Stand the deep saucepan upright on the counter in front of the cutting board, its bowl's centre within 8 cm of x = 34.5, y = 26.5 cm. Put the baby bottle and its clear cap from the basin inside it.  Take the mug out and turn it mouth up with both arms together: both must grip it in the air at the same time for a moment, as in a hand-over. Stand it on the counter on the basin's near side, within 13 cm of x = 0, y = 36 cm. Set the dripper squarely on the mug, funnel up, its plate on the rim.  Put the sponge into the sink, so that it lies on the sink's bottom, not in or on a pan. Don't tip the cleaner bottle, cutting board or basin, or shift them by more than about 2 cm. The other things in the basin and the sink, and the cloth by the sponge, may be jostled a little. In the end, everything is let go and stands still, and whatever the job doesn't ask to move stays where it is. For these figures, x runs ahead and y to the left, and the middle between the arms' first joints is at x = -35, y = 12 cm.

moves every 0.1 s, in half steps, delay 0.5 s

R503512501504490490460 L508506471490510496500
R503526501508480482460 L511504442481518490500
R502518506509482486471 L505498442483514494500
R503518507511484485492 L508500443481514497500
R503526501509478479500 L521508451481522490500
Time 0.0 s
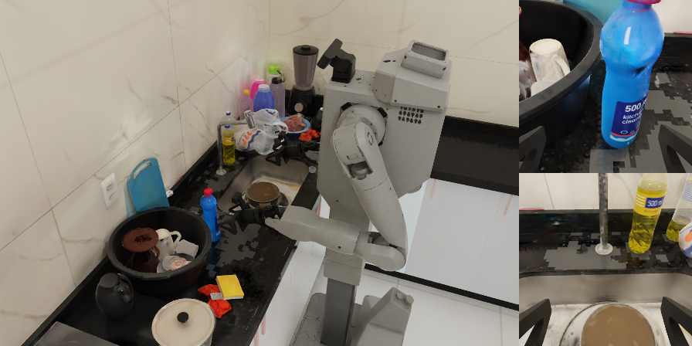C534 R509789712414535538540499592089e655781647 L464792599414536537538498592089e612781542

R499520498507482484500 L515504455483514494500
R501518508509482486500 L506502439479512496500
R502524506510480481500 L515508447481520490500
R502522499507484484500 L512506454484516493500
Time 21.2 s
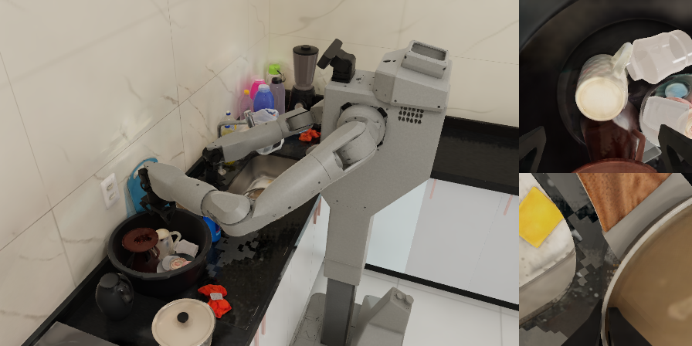C534 R444815661494600494419492441003e545750710 L402789593504600504579499438089e484729522

R480480510500504506498 L496494500
R482482509500502506498
R485484506
R489488500
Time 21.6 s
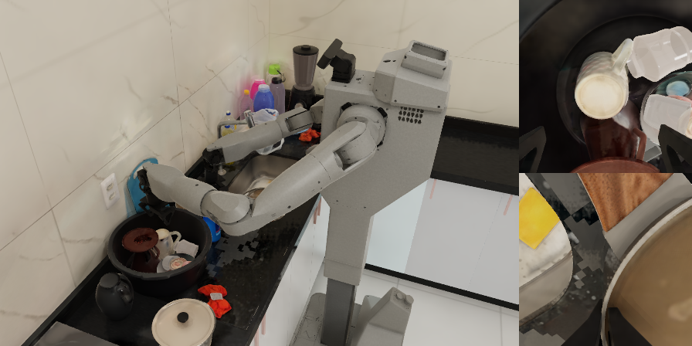C534 R444815660494600494420492441003e544749710 L402790592505600504579498438089e484728522

R495492498
R497496497
hold
hold
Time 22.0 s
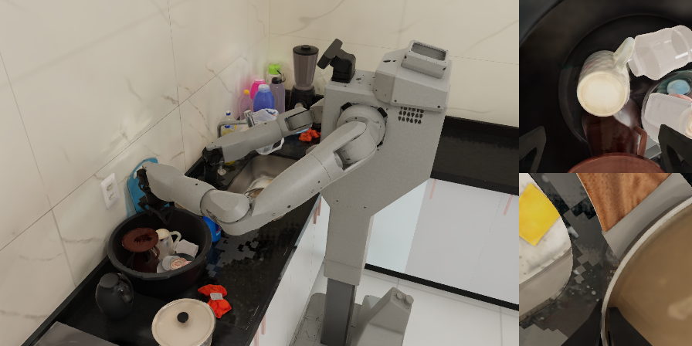C534 R443814662493600495419491442003e544749710 L402789592504600504579499438089e483728522

hold
R500502500 L497530499500492500500
R500506500 L495558498502484499500
R500506500 L500556496499486498500
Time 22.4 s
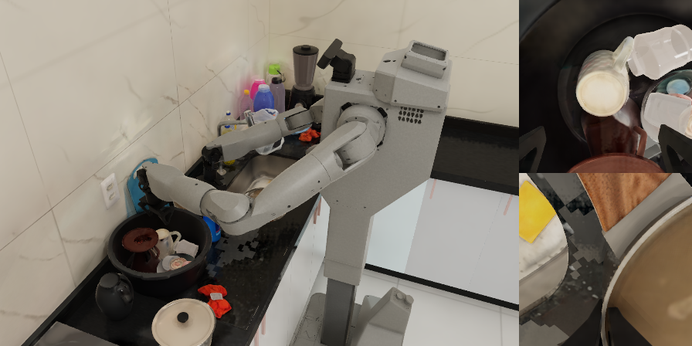C534 R442813661492600495419490442003e544749710 L402789592504600504579499438089e483728522

R501506502 L509560501500488496500
R503506501 L509566501500488496500
R503504501 L507564501501488497500
R502504499 L510542498499494498500
R502504499 L511534500
R502504499 L507532501
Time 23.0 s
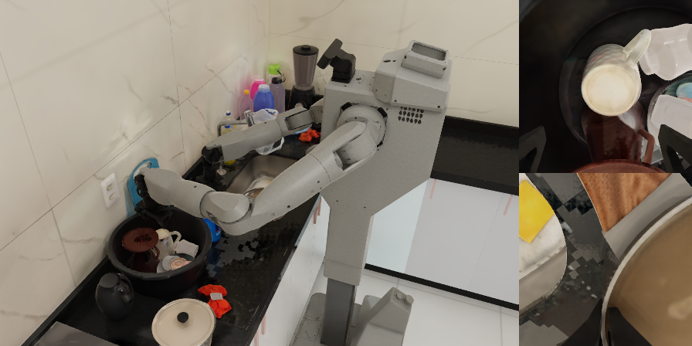C534 R442813662491599495419490442003e544749710 L399795591502600506584501446089e484730524

R502504499 L505534502
L509534501
L509530501
L509528501
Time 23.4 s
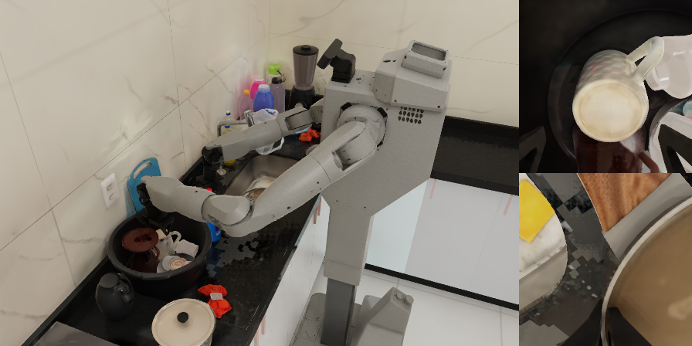C534 R442813662491599495419490442003e544749710 L399803591502600506587501450089e485733526

L509526501
L509526501
L508524499
R500500500500500500534 L508520499499500498460
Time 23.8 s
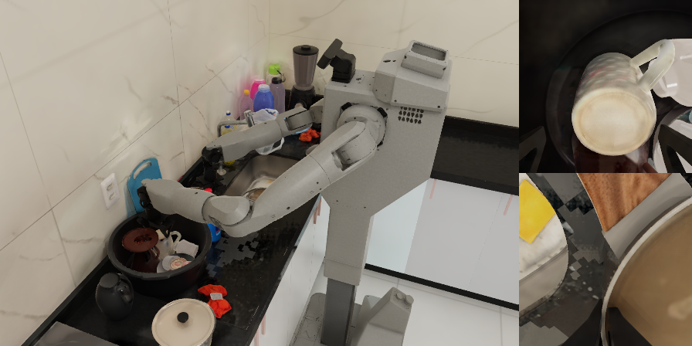C534 R442814662491600495419490442003e544749710 L399807591502600506587501451089e485734527

R500500500500500500534 L508514499499500498460
R503500501499500498524 L506512500499500498460
R505504502501500497505 L506512500499500498460
R507508501 L506512500499500498460
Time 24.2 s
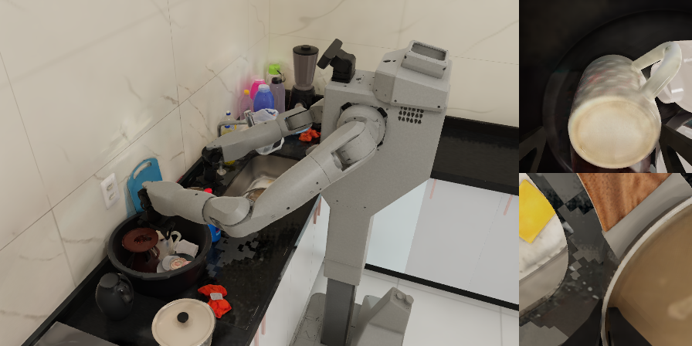C534 R442814662491600495419490442003e544749710 L399810592502600507587501451089e485735528

R504506500 L507512501499500498460
R504504500 L506510500
L507510501
L506510500
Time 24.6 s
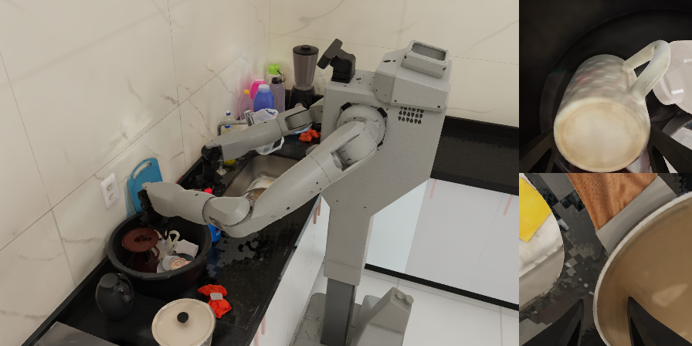C534 R441812661490599494419488442035e544749710 L399810592503600506587501451068e485735528

L504508500
L504508500
L504508500
L504508500
L504508500
L506508500
L502494499500502500523
L499482498500500500523
L502478499491500504520
L500474504480500510500
L498486505486500508500
L494492507
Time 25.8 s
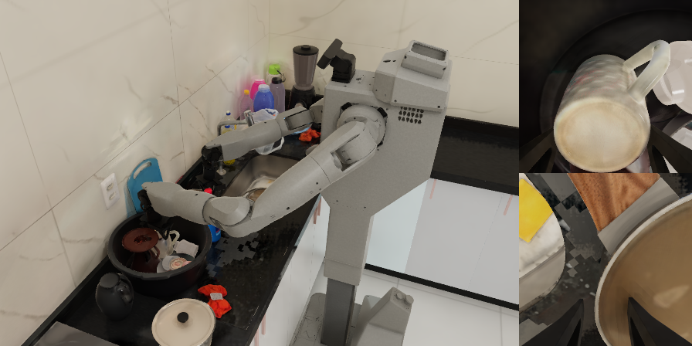C534 R441813662491599494419489442035e544749710 L399810592503600506587501451070e485735528

L491496506
L491494499
L493496499
L494500500
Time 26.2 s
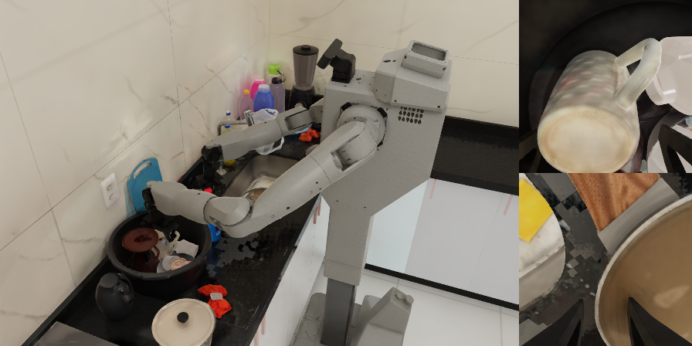C534 R441813662491599494419489442035e544749710 L402812591500600496587498450089e485735528

L494504500
L494498502
L494492502
L494490502
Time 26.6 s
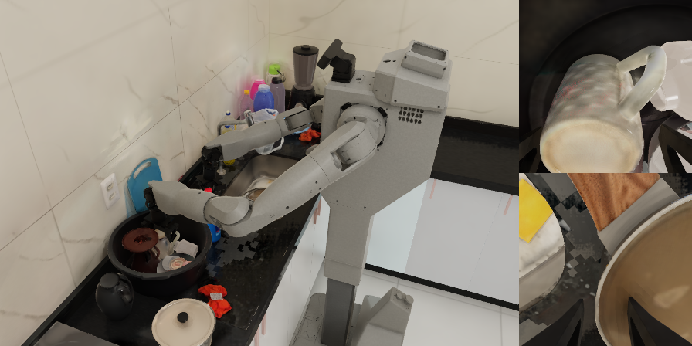C534 R441813662491599494419489442035e544749710 L401812592500600497587498451089e485736529

L494490502
L496494500
L497496499
hold
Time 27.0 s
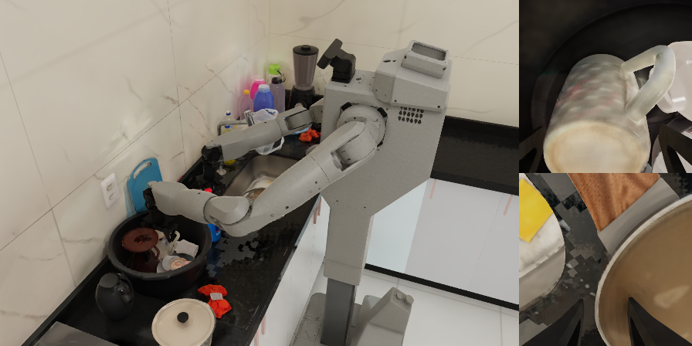C534 R441813662491599494419489442035e544749710 L400813592500600497587499451089e485736529

hold
hold
L500500500500500500460
L500500500500500500460
L502500499500500500460
L502500499500500500460
L500500500500500500460
L500500500500500500460
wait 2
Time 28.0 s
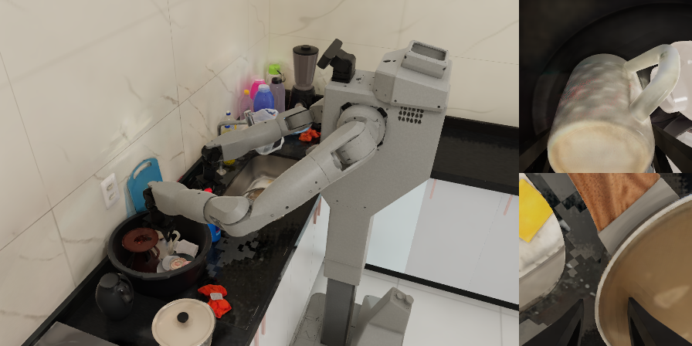C534 R441813662491599494419489442035e544749710 L400813592499600497587500451073e485736529

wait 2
R500468500 L492480501
R500436500 L484462504
R510438487493500503500 L488438507
R517450489488502507500 L485414512
R535472490485502506500 L486404514
R551490486484500502500 L486406508
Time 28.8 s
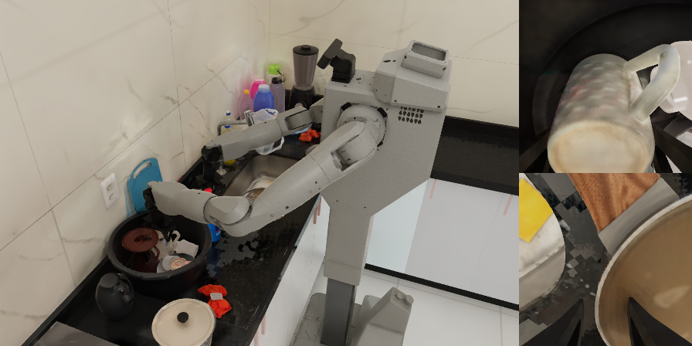C534 R442812661492600495419491442035e544748711 L400813592500600497587499451073e485735529

R556496480482500503500 L491410504
R553492477480500504500 L494412502
R533494487488500503500 L493438503
R535494490486502503500 L505440496510502504490
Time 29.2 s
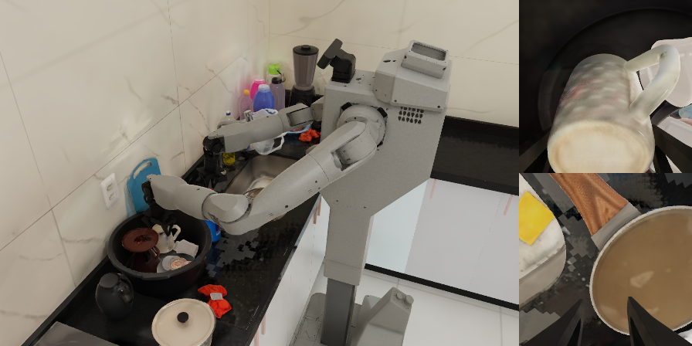C534 R444799658488598487420483443035e547748715 L400802593501600496587497450073e483732528

R546486482479502506500 L522436489514504503490e511466440
R555488480479500506500 L525438481513504501490e513462437
R556496490482500503500 L526444468517504504490
R553492487478500504500 L538446470524506506490
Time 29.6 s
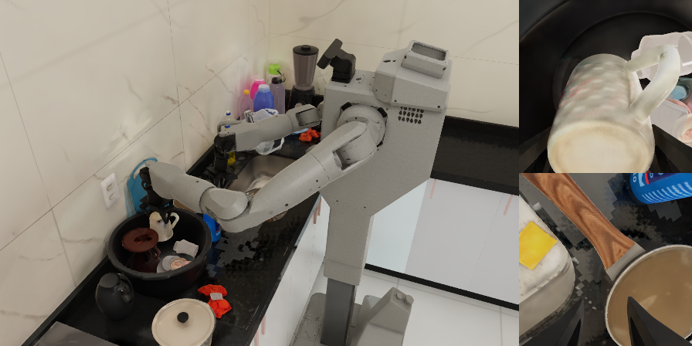C534 R455798653487596476421475444035e556752721 L400788593501600497587498450073e483727523

R548488490481502506500 L547456466525508503490
R547488494481500506500 L549470461522508502490
R544488491478500504500 L559478464522508500490
R543490494480500504500 L559476466522508500490
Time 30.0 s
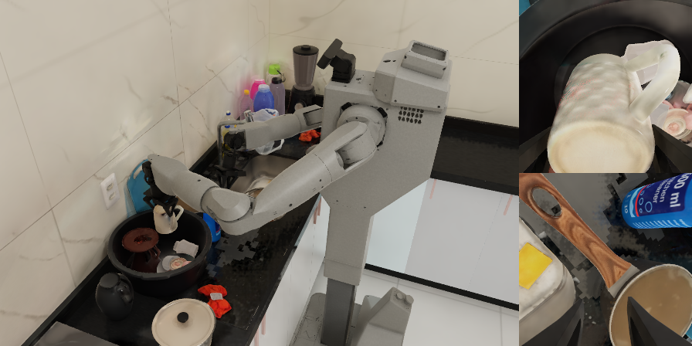C534 R463795648482591463422464449035e565754725 L406779592501600507585503448073e485722513

R543488496480500504500 L555468470524508501490
R547484494478500504500 L557468469524508501490
R543486496481500506500 L554472472522506502490
R546488497481500506500 L556474480522506502490
